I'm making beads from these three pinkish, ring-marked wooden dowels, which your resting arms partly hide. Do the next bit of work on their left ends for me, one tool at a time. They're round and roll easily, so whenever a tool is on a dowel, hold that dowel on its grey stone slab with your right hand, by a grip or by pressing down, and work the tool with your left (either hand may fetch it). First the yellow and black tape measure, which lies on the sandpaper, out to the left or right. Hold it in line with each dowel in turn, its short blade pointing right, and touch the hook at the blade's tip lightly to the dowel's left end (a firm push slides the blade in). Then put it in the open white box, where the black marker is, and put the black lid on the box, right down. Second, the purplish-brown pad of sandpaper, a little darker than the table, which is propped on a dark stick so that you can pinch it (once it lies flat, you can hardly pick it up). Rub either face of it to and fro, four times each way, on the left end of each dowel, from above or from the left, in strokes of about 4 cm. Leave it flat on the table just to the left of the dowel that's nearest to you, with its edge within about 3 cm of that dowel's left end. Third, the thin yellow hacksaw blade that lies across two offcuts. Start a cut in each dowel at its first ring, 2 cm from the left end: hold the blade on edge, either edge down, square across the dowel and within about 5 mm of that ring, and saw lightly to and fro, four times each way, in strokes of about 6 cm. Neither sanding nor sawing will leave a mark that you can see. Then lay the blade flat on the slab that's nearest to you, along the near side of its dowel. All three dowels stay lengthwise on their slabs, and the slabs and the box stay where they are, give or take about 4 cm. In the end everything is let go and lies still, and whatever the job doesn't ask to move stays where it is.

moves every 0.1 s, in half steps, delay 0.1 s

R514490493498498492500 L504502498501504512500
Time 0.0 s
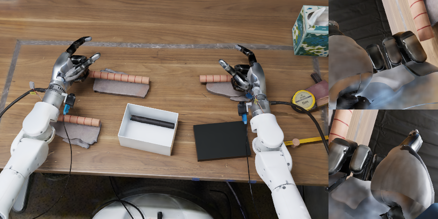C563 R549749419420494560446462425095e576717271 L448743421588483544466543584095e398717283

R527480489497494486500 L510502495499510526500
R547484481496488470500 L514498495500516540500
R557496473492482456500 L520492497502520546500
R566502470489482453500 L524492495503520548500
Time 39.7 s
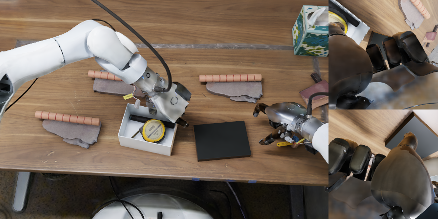C563 R571757363475597498509500400075e608686244 L505749371499596526598506481074e410661334

L547506483497444480500
L547506481497442480500
L549506479497442478500
R500510500 L547508479497442478500
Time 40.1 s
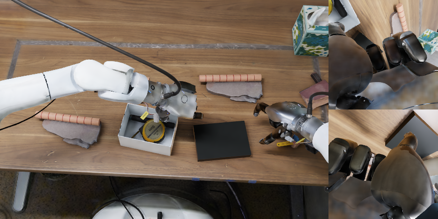C563 R571757363475597498508500400075e608686244 L514750371502597526596492525074e400674327

R500520500 L545510476497442478500
R498534498 L541514478497442478500
R496542496 L539516478495442478500
R496538496 L537540478493462484500
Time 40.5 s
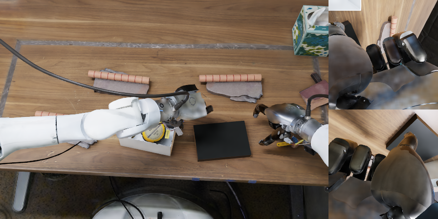C563 R571762363475597499508501400075e607687245 L521752370504596527574479563074e401689320

R496532496 L535564480496482492500e543564472
R498524498 L514570491498492500500e527546477
R498518498 L502562494
R498510500 L496534502
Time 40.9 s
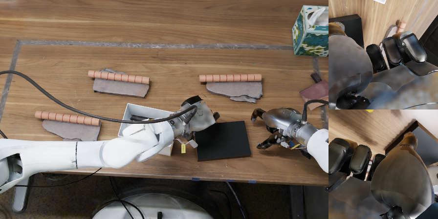C563 R571767363475597498508500400075e606689245 L526763368505596526568477569074e407699315

R498504500 L500514498
hold
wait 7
R500514498 L500514502
R498528498 L500526502
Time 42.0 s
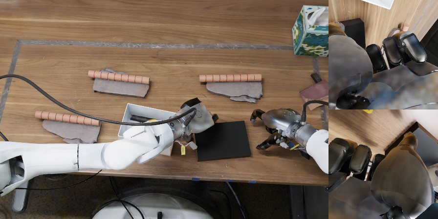C563 R571768363475597499508501400075e606690246 L526765368506596526568477569074e408700314

R498538498 L498538500
R498538498 L500540498
R496526498 L500530498
R494516498 L502518500
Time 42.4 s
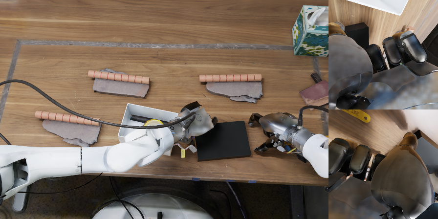C563 R570775363475597498508500400075e605692247 L526772368505597526568478569074e409702313

R492506500 L508506502
R490502501 L510502501
R488500499 L512500501
R486500499 L512502501
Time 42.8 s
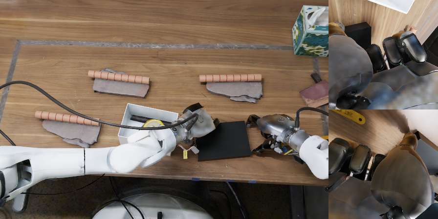C563 R569776363475597498508501400075e604693247 L528773368505596526568478569074e411703313

R490500497 L508500502
R490500497 L504498498
R490500497 L504498498
R490500497 L504498498
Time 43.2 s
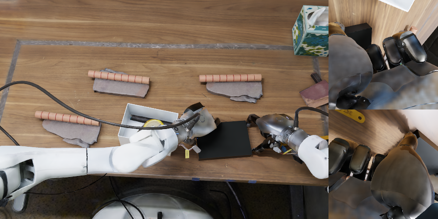C563 R569776363476597498508500400075e604694247 L528773368505597526568478570074e412703314

R490500497 L504498498
R490500497 L504498498
R490500497 L504498498
R490500497 L504498496
R492500496 L504498498
R492500496 L504498498
R492500496 L504498498
R492500496 L504498498
R492500496 L504498498
R492500496 L502498498
R492500496
R492500496 L504498498
R490500497 L506498498
R488500497 L506498498
R488500497 L506498498
R488500497 L506498498
R488500495 L506498498
R488500495 L506498498
R488500495 L506498498
R488500495 L506498498
R488500495 L506498498
R488500497 L504498498
R488500497 L504498498
R488500495 L506498498
R488500495 L506498498
R488500495 L504498498
R488500495 L504498498
R488488495 L506486498
R488476495 L506472498
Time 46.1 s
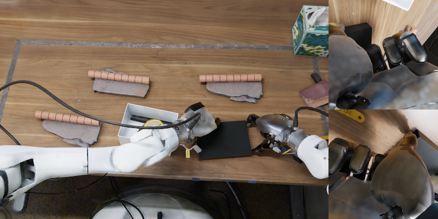C563 R568776363476597498507500400075e605693246 L528773368504597525568479570074e412702314

R488452499 L506448498
R490432503 L508426502
R490410505 L508404504
R490396503 L508390504
